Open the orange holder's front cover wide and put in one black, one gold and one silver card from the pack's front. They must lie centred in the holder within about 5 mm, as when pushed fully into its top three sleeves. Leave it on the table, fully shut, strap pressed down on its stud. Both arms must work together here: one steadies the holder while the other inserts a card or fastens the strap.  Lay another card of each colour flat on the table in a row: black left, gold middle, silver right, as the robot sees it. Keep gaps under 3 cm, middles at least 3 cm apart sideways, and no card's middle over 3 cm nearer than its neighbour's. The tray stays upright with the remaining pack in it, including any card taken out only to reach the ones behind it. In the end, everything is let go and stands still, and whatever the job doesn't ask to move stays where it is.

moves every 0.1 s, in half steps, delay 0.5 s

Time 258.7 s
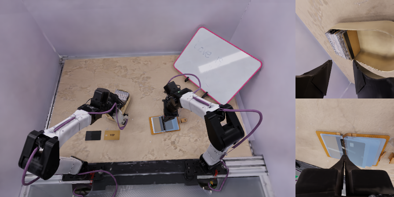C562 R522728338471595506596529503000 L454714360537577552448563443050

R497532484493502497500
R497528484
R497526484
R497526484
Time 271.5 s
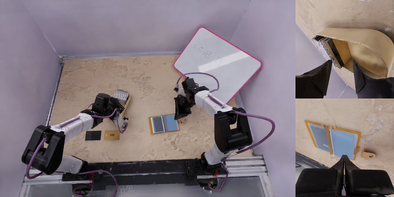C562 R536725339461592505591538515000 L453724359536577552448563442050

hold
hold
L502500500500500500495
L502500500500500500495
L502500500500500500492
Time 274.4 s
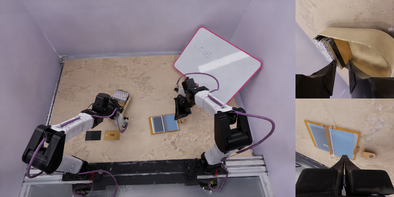C562 R536725339461592504591538515000 L453724360537577553448564443028

L489506480496498503516
L489504482496498503516
L490502487496498503511
L495496497
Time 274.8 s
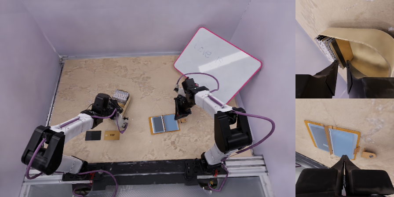C562 R536725339461592504591538515000 L453723359538576553448565444020

L495496497
L495496497
L495494497
L495496497
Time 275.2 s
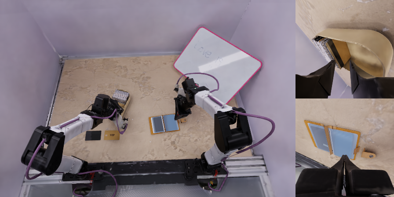C562 R536725339461592504591538515000 L453724358537577552448563443035

L495494497
L495494497
L496494499
L496496499
L496496501
L496496501
L496496503
L499496504
L499496504
L499496504
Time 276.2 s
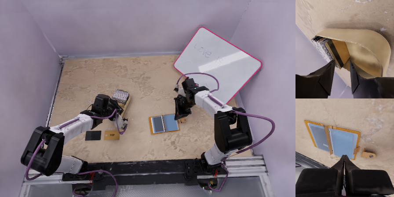C562 R536725339461592504591538515000 L453724357537578551447563442035

L499496504
L501496504
L503496504
L503496504
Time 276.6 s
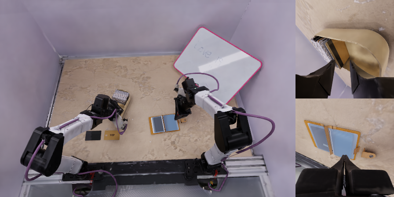C562 R536725339461592504591538515000 L452724357536578551447562442035

L503496504
L503496504
L502496502
L502496502
L502496502
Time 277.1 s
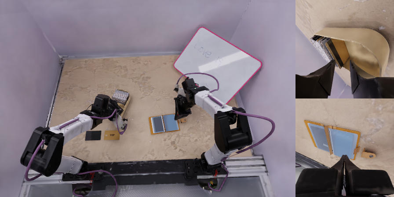C562 R536725339461592504591538515000 L452724357536578551447562442035

L502496502
L503496504
L504500501497496492500
L508506501492494487500
L512508500487492482495
L516510497482492478495
L518508497480492475492
L518508497478490475493
L517508495476490475492
L517510491474490476492
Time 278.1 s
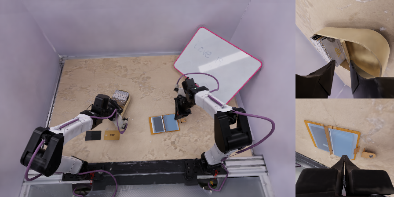C562 R536725339461592504591538515000 L452724357536578551450563440035

L517512489474490476492
L514512488472490476492
L513512490477494481494
L511510494484498486500
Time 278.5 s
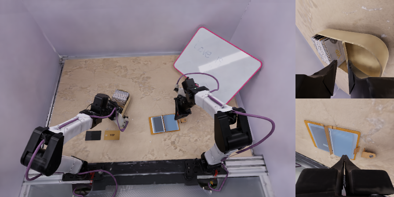C562 R536725339461592504591538515000 L453724357541577549460564434025

L510510496489502492495
L508510497489502494495
L506510499491502495495
L506510499491502495495
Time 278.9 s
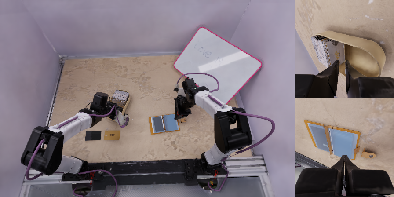C562 R536725339461592504591538515000 L455724356546576545470561427014

L506506499493502497500
L504502499
L504504497
L504504497
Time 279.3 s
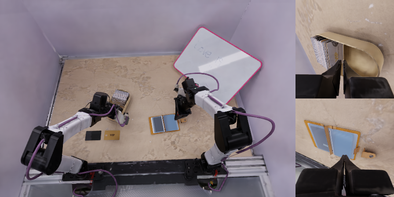C562 R536725339461592504591538515000 L455724355548576544473560425005

L504504497498502500506
L504504497
L504504497
L501504496
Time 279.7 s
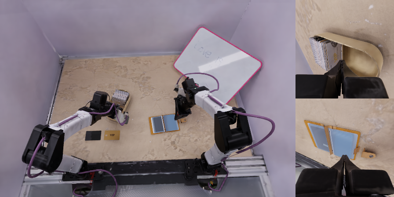C562 R536725339461592504591538515000 L455725355549577542474559423001

L501504496
L499504496
L499504496
L499504496
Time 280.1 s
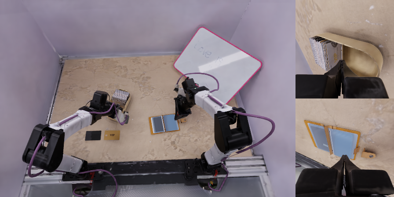C562 R536725339461592504591538515000 L456725356549576542474558423001

L499504496
L499502496
L497502496
L497502496
L497504496
L497502496
L497502496
L497502496
L499502496
L499502496
L497502496
L498502498
L498502498
hold
L497502496
L500502498
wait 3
L497504496500500500516
L497506494500500500516
L497504496502500500513
L501494506506500497500
L501476504510500496500
L500464498512500496500
L499446494512500496500
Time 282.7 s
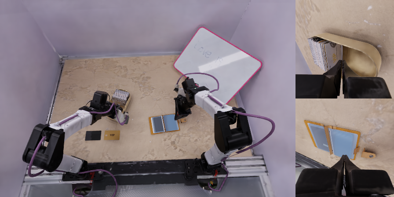C562 R536725339461592504591538515000 L455726354549578540473557422009

L499428496514500496500
L501418506515500496500
L504416512514500496500
L506426536523506504534
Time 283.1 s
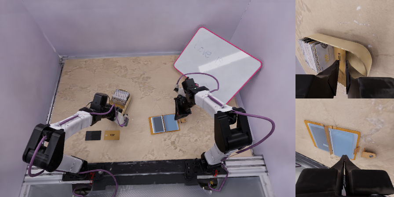C562 R536725339461592504591538515000 L454729351548580536473553420016

L509436557532512513534
L507448568540516520524
L505456570540516524500
L507460568538514524500
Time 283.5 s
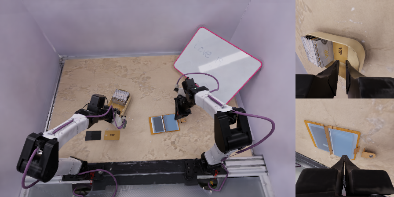C562 R536725339461592504591538515000 L453724347548580536472552419016

L508458564535510517500
L508454564537508514500
L508452565536506512500
L511450567538508512500
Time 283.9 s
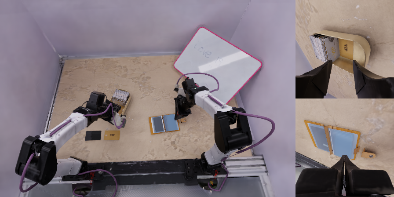C562 R536725339461592504591538515000 L453719349546581538466555424050

L511450569538508512500
L511448569538508512500
L512448565536506508500
L513448559531504505500
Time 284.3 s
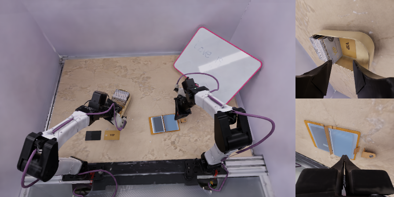C562 R536725339461592504591538515000 L452720352540583539456555429050

L512450553529502502500
L512450549526500500500
L511452547526500500500
L511452547526500498500
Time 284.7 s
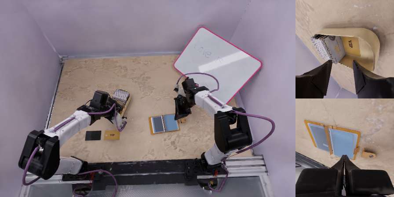C562 R536725339461592504591538515000 L452720354537583542450556434050

L511456543524500498500
L509468531518498497500
L505480519510498498500
L503492508
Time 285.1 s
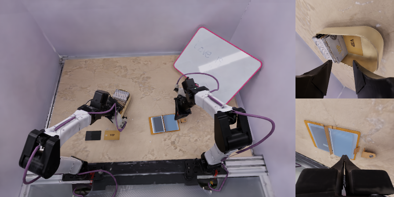C562 R536725339461592504591538515000 L452719356536582544448557436050

L500496502
hold
L499504496
L499504496
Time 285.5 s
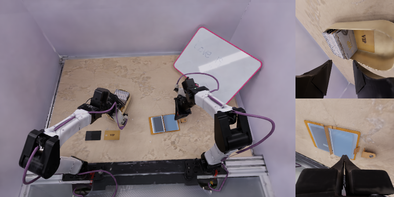C562 R536725339461592504591538515000 L453715361536578551448562442050

L499504496
L499504496
L499504496
L499504496
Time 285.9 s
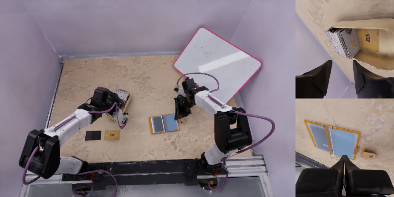C562 R536725339461592504591538515000 L454714362536577552448563443050

L499504496
L499504496
L499504496
L499502496
L500504498
L499504496
L500502498
L501516494
L501530492
L501530492
L500538490
L501532492
L501528496
L501526496
L502524500
L502524500
L500522502
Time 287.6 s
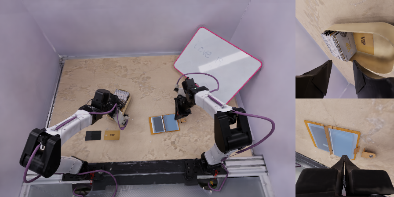C562 R536725339461592504591538515000 L454717360536578551448562442050

L500518500
L498516500
L498512500
L498512500
